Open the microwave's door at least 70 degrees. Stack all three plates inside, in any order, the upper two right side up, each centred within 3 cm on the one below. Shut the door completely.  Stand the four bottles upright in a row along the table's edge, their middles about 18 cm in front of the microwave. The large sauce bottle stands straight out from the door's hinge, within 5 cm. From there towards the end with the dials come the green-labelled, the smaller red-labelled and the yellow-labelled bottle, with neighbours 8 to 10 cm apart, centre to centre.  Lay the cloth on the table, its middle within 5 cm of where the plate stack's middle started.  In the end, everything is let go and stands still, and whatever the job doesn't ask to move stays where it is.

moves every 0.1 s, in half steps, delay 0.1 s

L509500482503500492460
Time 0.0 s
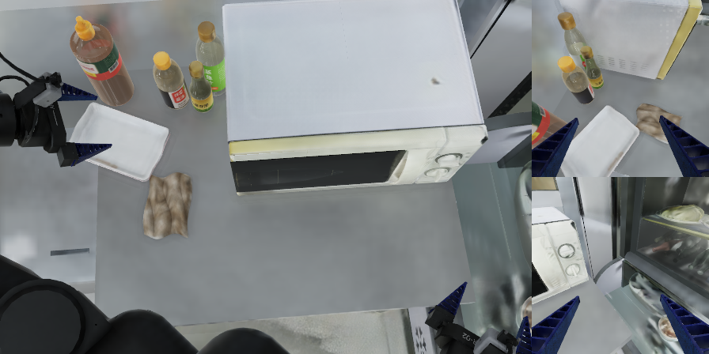C572 R597716273552524582585496447104e529710159 L428720354578556528535498406104e382629292

L517502466508500483460
L535508437510502473460
L549510420512504468460
L569516403511510466466
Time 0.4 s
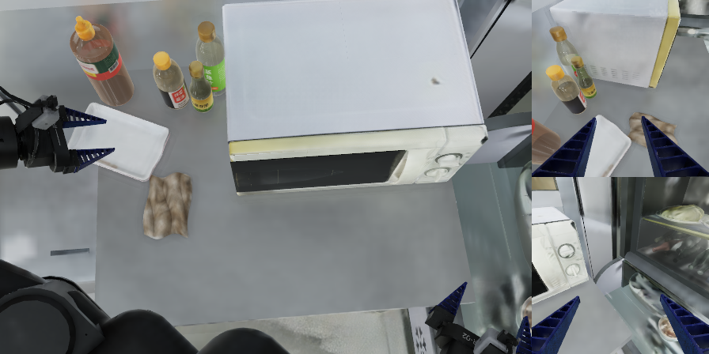C572 R597716273552524582585496447104e529710159 L433721345585543530533501406050e379634288

L584524396509514467482
L596530399502522475495
L602534408499526483500
L610538420496530495500
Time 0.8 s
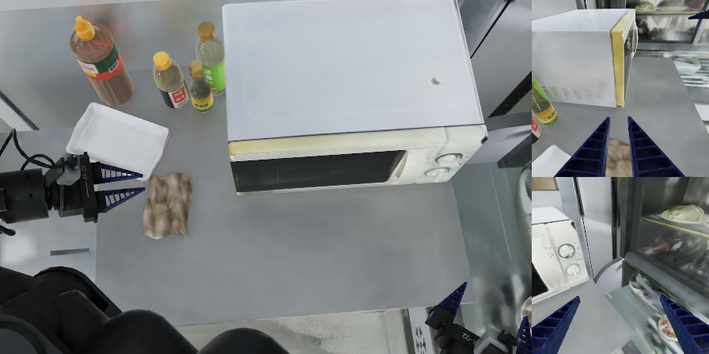C572 R597716273552524582585496447104e529710159 L450727324595525520521499402025e375647283

L612544423493534503500
L614544433493540512500
L616546441493542519500
L614538455496536520500
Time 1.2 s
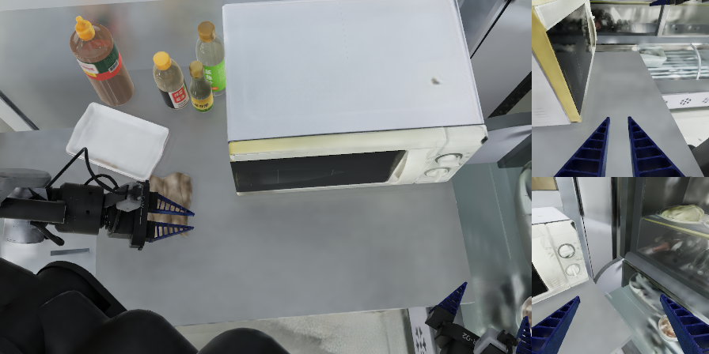C572 R597716273552524582585496447104e529710159 L473738309595532494495494400025e380657291

L607532465498528519500
L611524477501518515500
L616518483501510513500
L630506494503496505500
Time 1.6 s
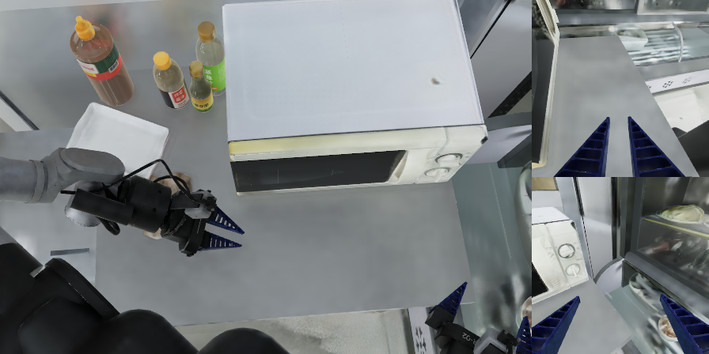C572 R597716273552524582585496447104e529710159 L495746303587545478480489403025e392664306

L638498506504486503500
L638488517504474498500
L634480527505466496500
L623474531504458494500
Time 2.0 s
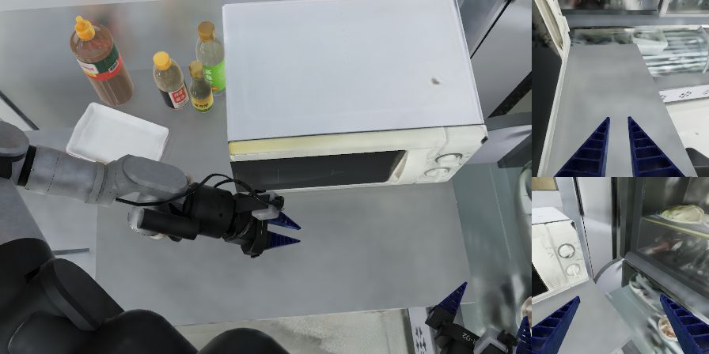C572 R597716273552524582585496447104e529710159 L523746306588547493496492400025e407675313

L615466539507454490500
L606462543508450489500
L599460551510446489500
L583464545508452489500
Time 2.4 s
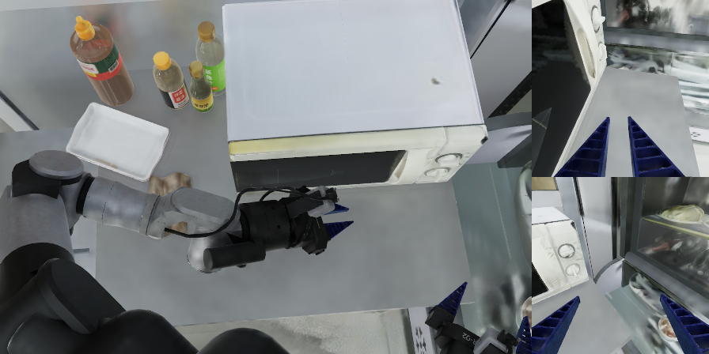C572 R597716273552524582585496447104e529710159 L546740315587541527532497405025e422694308

L568470541507458492500
L546480532507470497500
L532486520505480497500
L515494513502490499500
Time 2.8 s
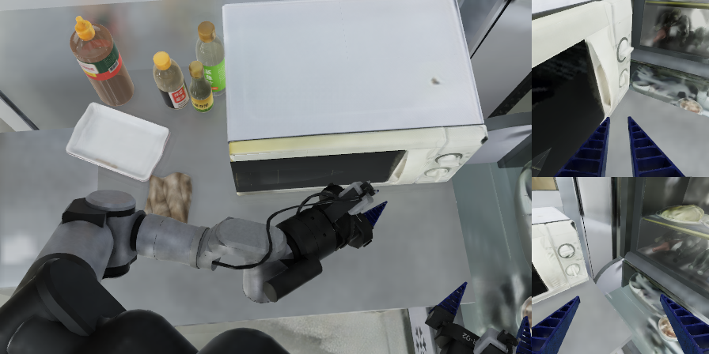C572 R597716273552524582585496447104e529710159 L559734322578535552556500417025e439706297

L506498504
hold
hold
hold
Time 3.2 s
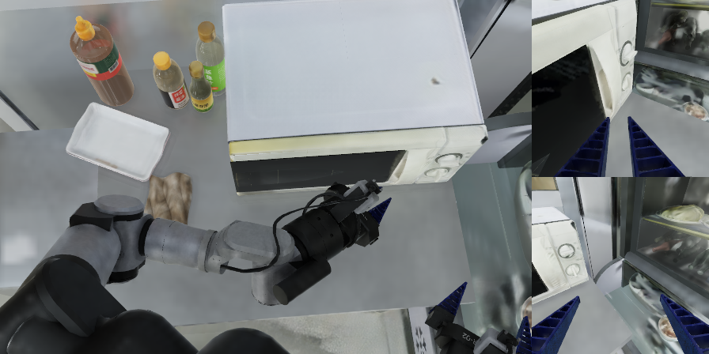C572 R597716273552524582585496447104e529710159 L560734323577535554558500418025e442707296

L509504514
L517510523
L527514529
L534516530
L531516528
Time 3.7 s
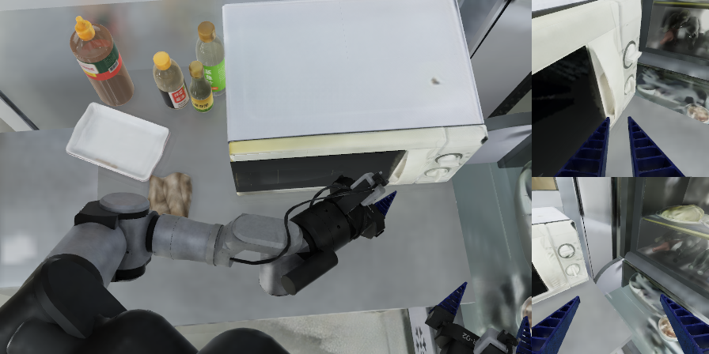C572 R597716273552524582585496447104e529710159 L564736328577535554558500418025e445706297

L527512520
L525510515
L526510514
L523508507
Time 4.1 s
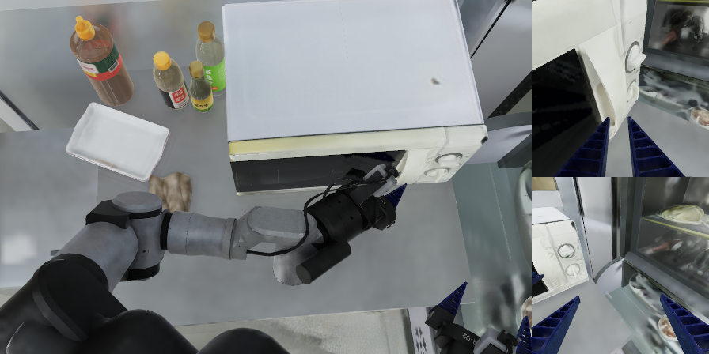C572 R597716273552524582585496447104e529710159 L570739332577535554558500418025e451706297

L521506501
L513502499
L504500500
L504498489500504500500
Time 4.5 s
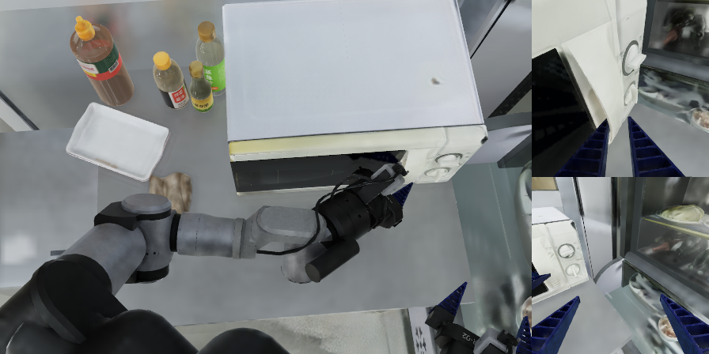C572 R597716273552524582585496447104e529710159 L573740333576535554558500419025e454705296

L503498479500506500500
L503498470500508500500
L505498463499510498500
L502498444499518498500
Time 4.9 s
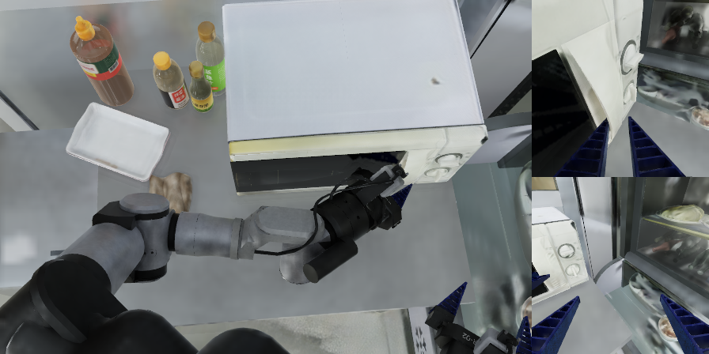C572 R597716273552524582585496447104e529710159 L572740332577535553556501417026e453706296

L499500428499524498500
L490500414499530498500
L477502409500532500500
L465502393500538500500
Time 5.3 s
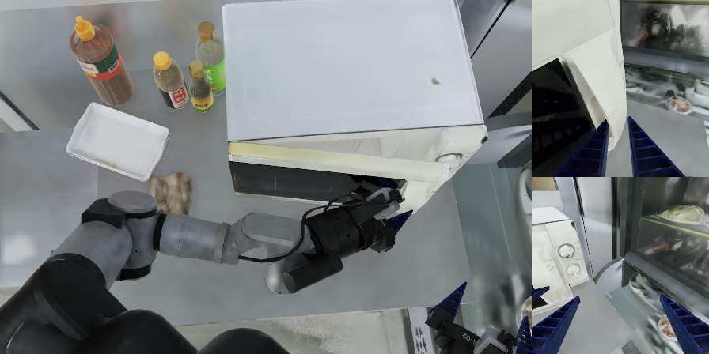C572 R597716273552524582585496447104e529710159 L571740317586534538541500409025e446706298

L457502381498542501500
L446502380498544501500
L437500384500544500500
L427502391500542500500
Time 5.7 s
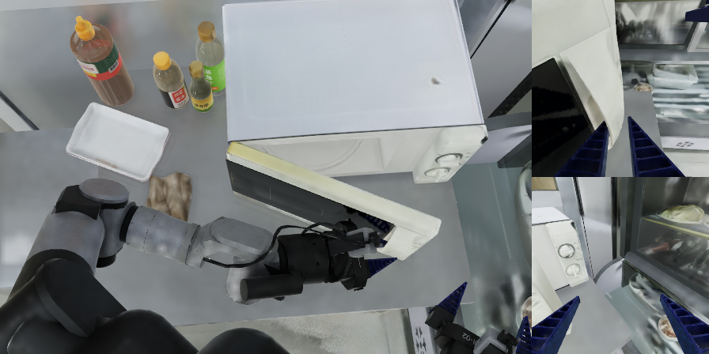C572 R597716273552524582585496447104e529710159 L562740293593534510511500401025e434702302

L420502396498544501500
L411502405498544501500
L406500412500542500500
L397502418498542501500
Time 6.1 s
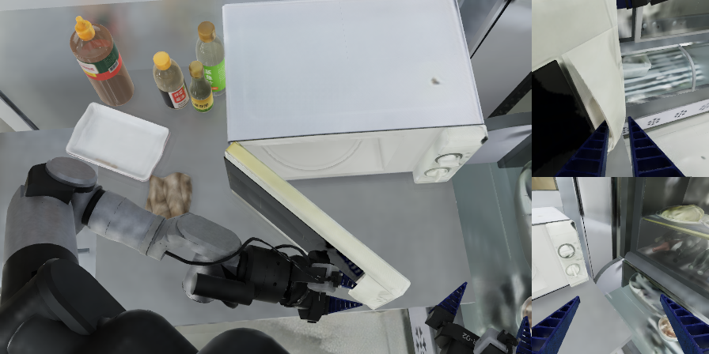C572 R597716273552524582585496447104e529710159 L545740273592534480479500402025e421693308

L392502425498544501500
L387502438501544502500
L385502448501542502500
L387502458500540500500
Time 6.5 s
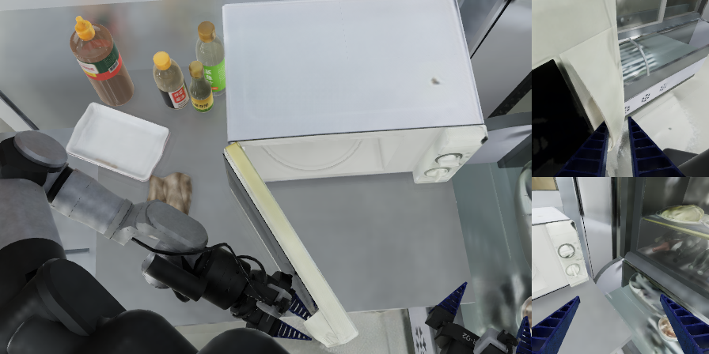C572 R597716273552524582585496447104e529710159 L522740258581534452449500414025e412680314

L390502468500538500500
L407502482501532502500
L424502489501526502500
L446502494500518500500
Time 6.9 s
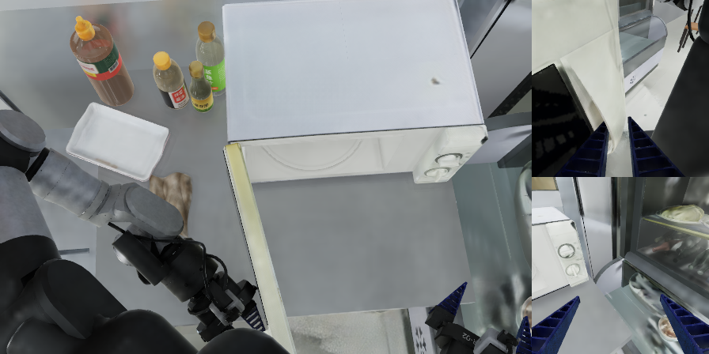C572 R597716273552524582585496447104e529710159 L501739252566534433429500430025e408670317

L463504497500512500500
L481502498
L494502501
hold
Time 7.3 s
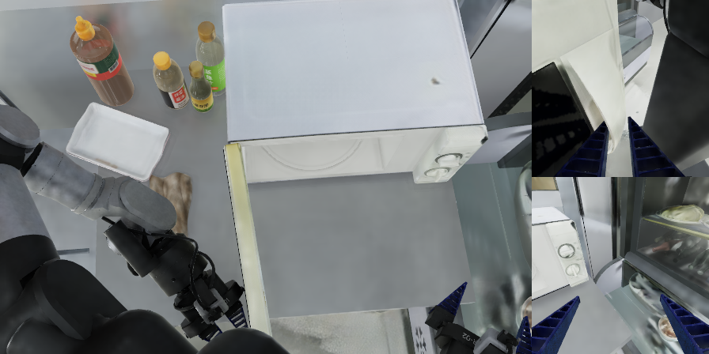C572 R597716273552524582585496447104e529710159 L495740251561534428424500435025e407667317

hold
L494496511
L489492523
L476484542
L462478551
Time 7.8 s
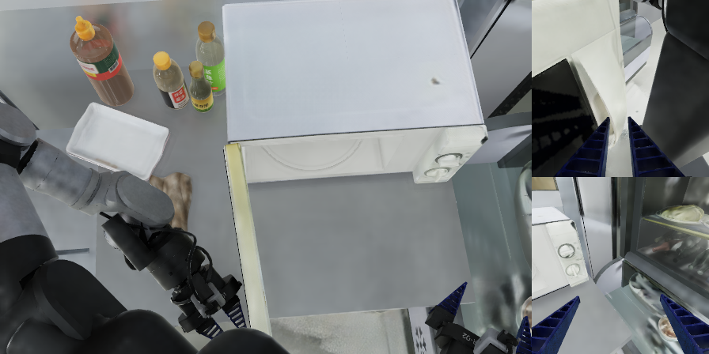C572 R597716273552524582585496447104e529710159 L493738255560534428423500436025e406664317

L453482555503498501500
L450484554
L466520549510486498500
L482556546517476494500
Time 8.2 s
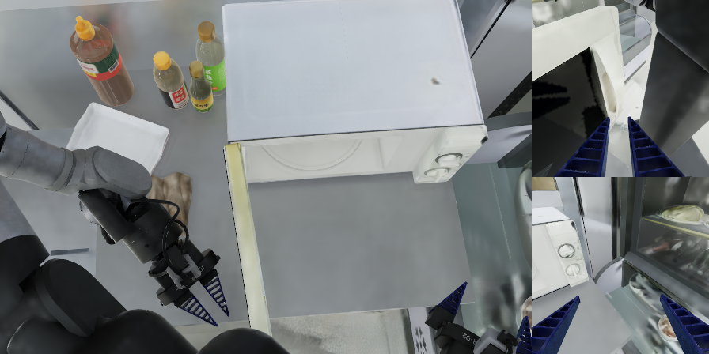C572 R597716273552524582585496447104e529710159 L484735266562535430425503434025e400656315

L491592537525468497500
L503614539531462496500
L495606536530460499500
L485594543532458503500
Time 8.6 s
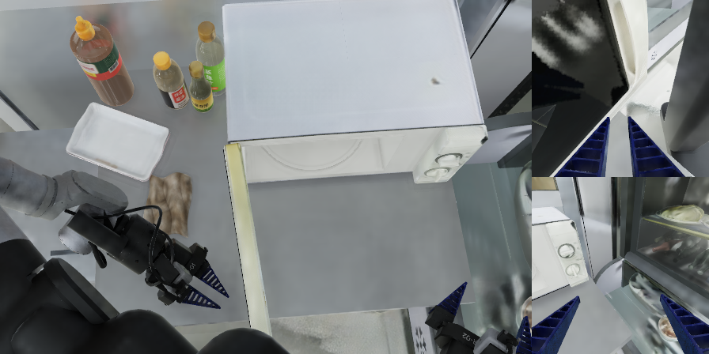C572 R597716273552524582585496447104e529710159 L484754275578544455443522421025e393664306

L468568546532458507500
L456548547530458508500
L442518550529460511500
L430500553528458513500
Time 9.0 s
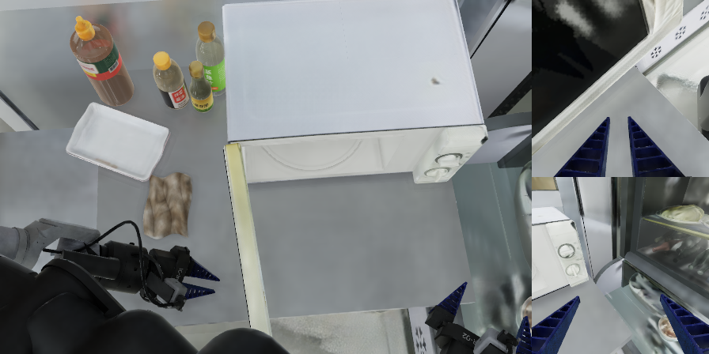C572 R597716273552524582585496447104e529710159 L477767285584554492465541416025e381672285

L418474556527460516500
L406458559525460519500
L404456567525464519500
L402464573525468519500
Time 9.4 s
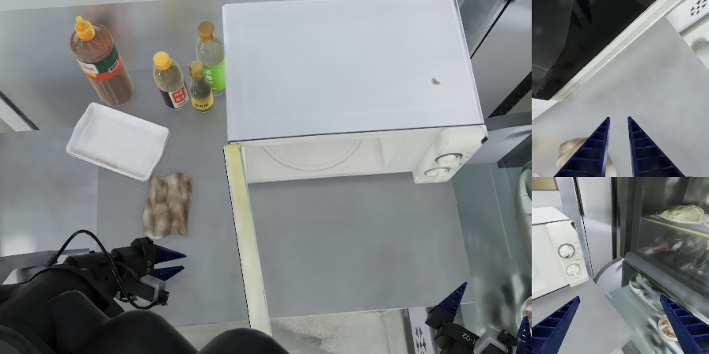C572 R597716273552524582585496447104e529710159 L460762297574562526483555418025e373665257

L403478581526472523500
L405486584525474526500
L408496592524476527500
L410504595524478527500
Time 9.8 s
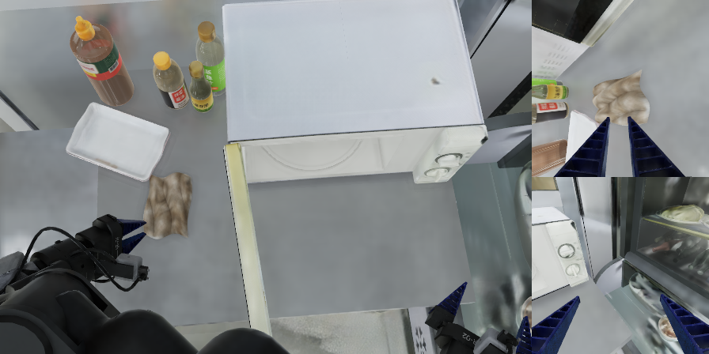C572 R597716273552524582585496447104e529710159 L440758314555566551489567426025e375663242

L413512601523482529500
L413518603519482531500
L429520593517486527500
L443520580514490524500
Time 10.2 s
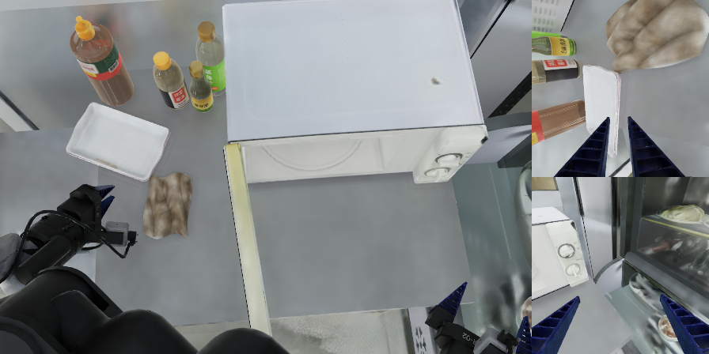C572 R597716273552524582585496447104e529710159 L422761335533567567482574435025e378672240

L457516555508492516500
L471510538505494511500
L486506518503498505500
L496500506
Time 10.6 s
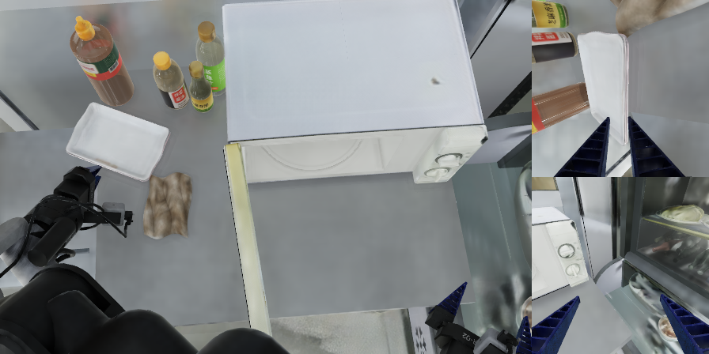C572 R597716273552524582585496447104e529710159 L414764345522566572477575438025e380679243

hold
hold
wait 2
L502514508504498498500
L505526515508498498500
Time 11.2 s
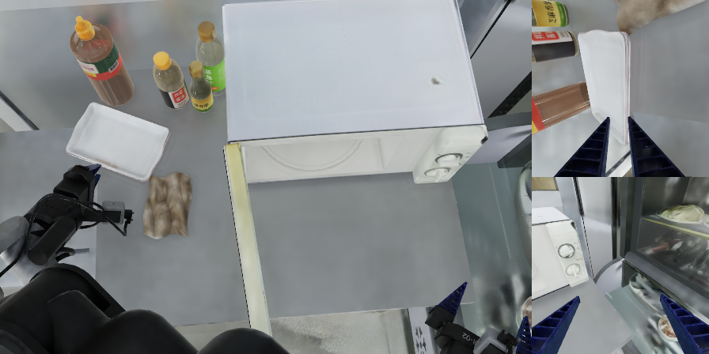C572 R597716273552524582585496447104e529710159 L414764346522565573477576439025e381681243

L510536522512498497500
L510542526513498494500
L508530527509498496500
L507516525
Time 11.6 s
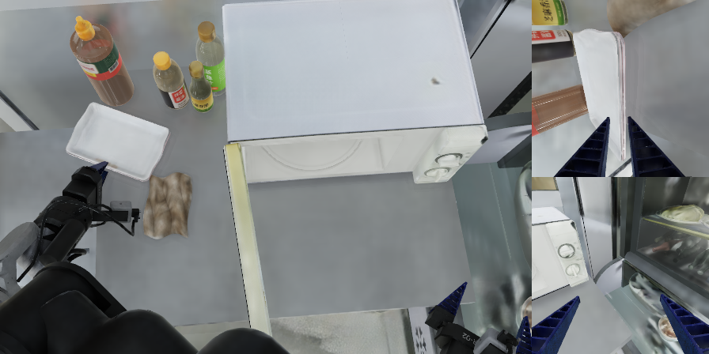C572 R597716273552524582585496447104e529710159 L415771350523559578479581445025e388691243

L510506522
L509504518
L504502509
L504502503
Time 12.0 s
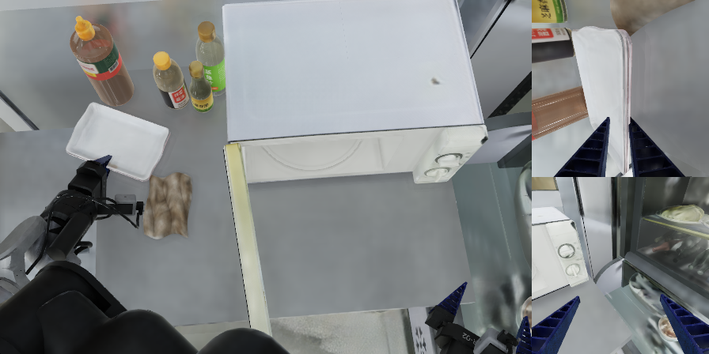C572 R597716273552524582585496447104e529710159 L416773355523558579480582446025e390694245

hold
hold
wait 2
L502500499499500498476
L502500499499500498476
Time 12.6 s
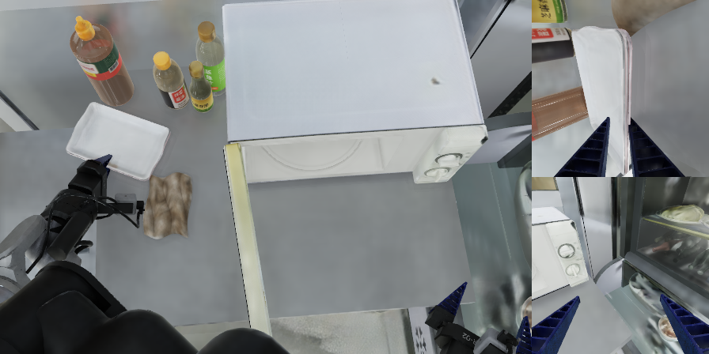C572 R597716273552524582585496447104e529710159 L417773355523558578480582446018e390694246

L501496502502502499489
L501498502502502499493
L501496502501500502494
L501496502501500502494
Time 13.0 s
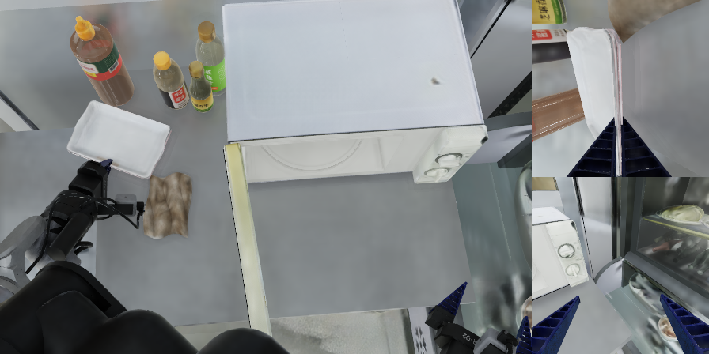C572 R597716273552524582585496447104e529710159 L417773354523558578480581445008e390694246

L503484501
L499474498
L496462497
L498456496
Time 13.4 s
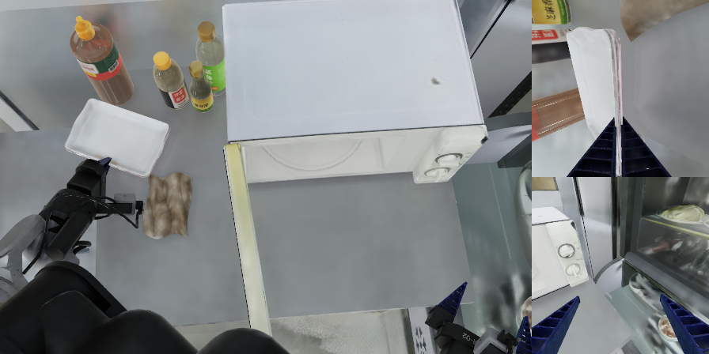C572 R597716273552524582585496447104e529710159 L417770354523558578480582446008e388692245

L499464498
L502472499
L500486500
L498494501
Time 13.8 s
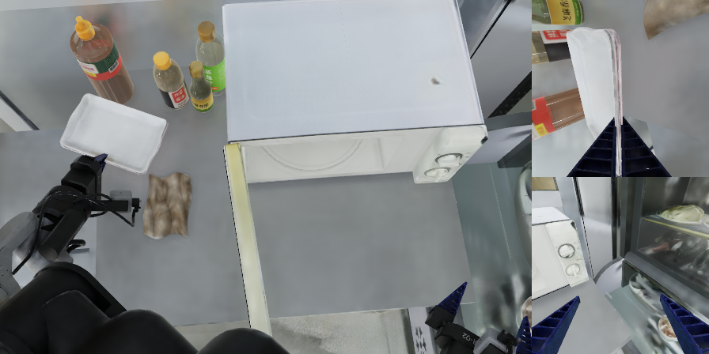C572 R597716273552524582585496447104e529710159 L417763354523558578479582446008e385687244

hold
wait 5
L499486487
L499472474
L496442464502504499494
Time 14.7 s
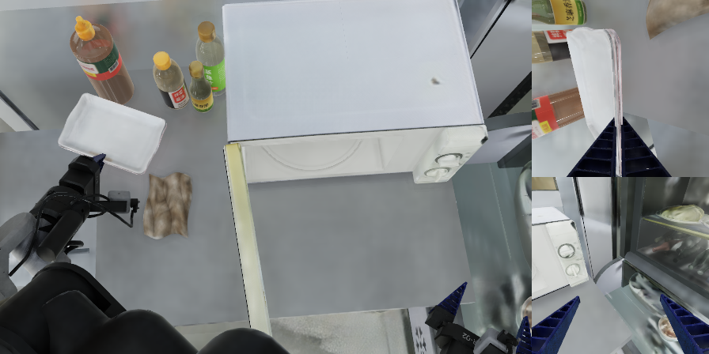C572 R597716273552524582585496447104e529710159 L416761352523558578479582446008e383684243

L497418461501510497494
L497388470504516498494
L499370478504520500494
L511366486506526499494
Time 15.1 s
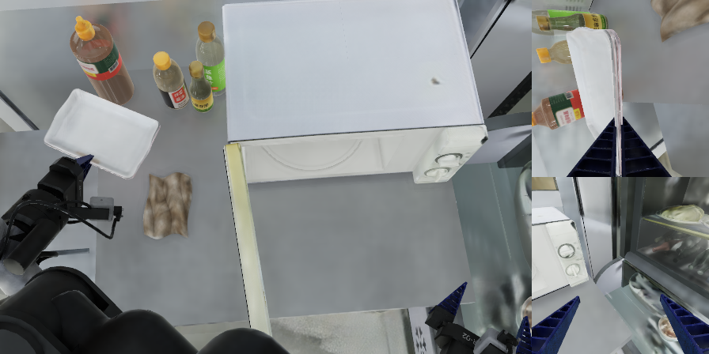C572 R597716273552524582585496447104e529710159 L416742346530556577477583449008e378667238

L523372492506528499494
L555386494507532497494
L582400495509534496494
L610418495510536493494
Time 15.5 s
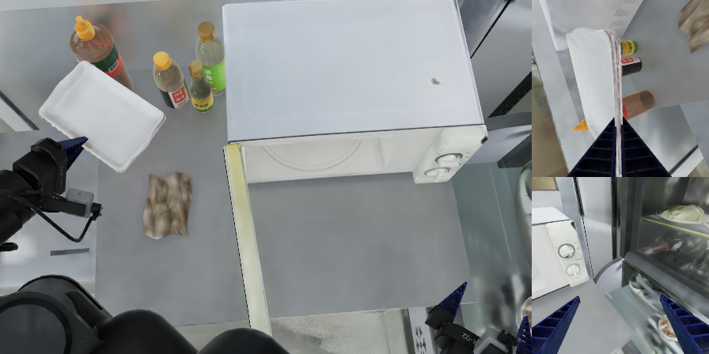C572 R597716273552524582585496447104e529710159 L424716344548551571469586460008e374644240

L620434497512536492494
L631448496511534490494
L633458497509534491494
L637464495508534489494
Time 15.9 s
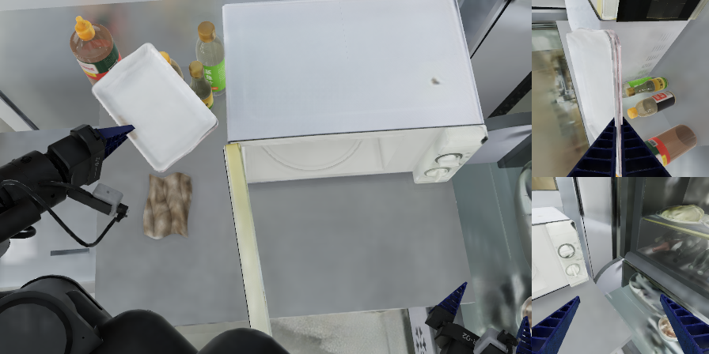C572 R597716273552524582585496447104e529710159 L450703343568543560465590474008e372642250

L636466498508532489494
L638472497507532490494
L637474495506532489494
L635476496504532489494
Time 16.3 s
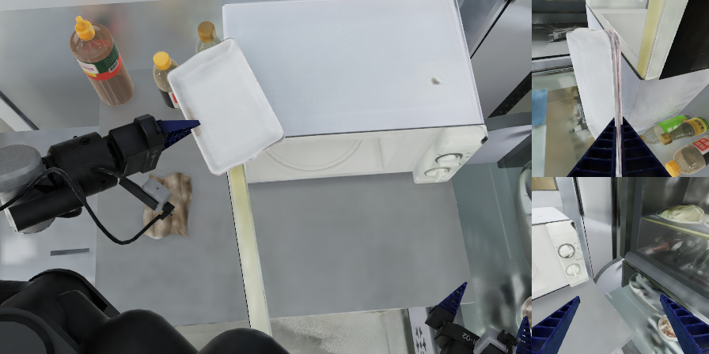C572 R597716273552524582585496447104e529710159 L479697342583535543467594487008e373647272

L632478500505532491494
L619482499505528491494
L604484500503524492494
L592490499502522495494
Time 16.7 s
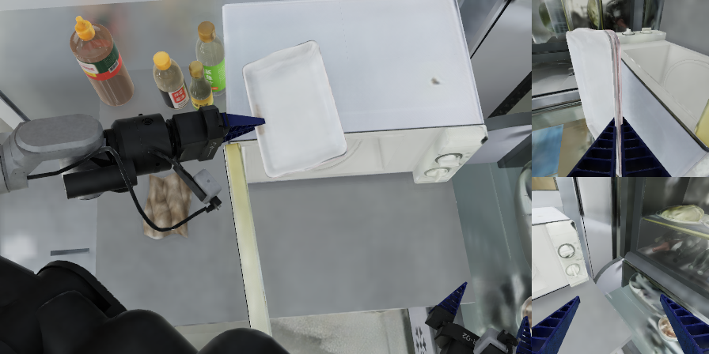C572 R597716273552524582585496447104e529710159 L506693341593529524471596496008e382653296

L585490498503520496494
L577494499501516497494
L574494498500516496494
L573498495501518497494
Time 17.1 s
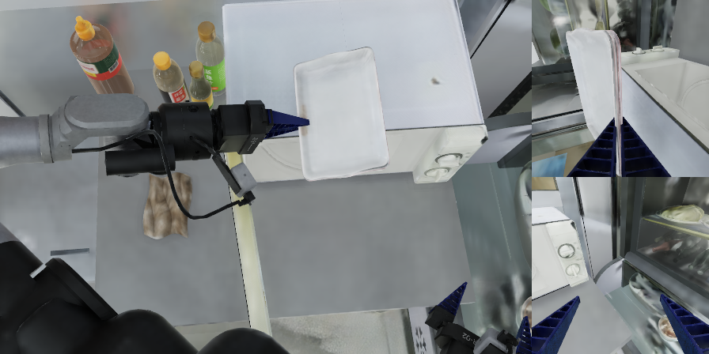C572 R597716273552524582585496447104e529710159 L523692339596526511474596501007e394655310

L574498494500516500494
L575500485502516504494
L573500477503514505494
L563504464501510511494
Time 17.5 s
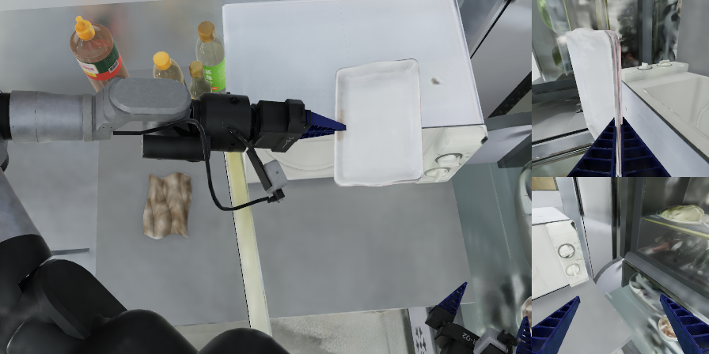C572 R597716273552524582585496447104e529710159 L538693336596528499472596503007e407653320

L552508460502508514494
L535508453504506518494
L524510451503500521494
L510510447502496523494
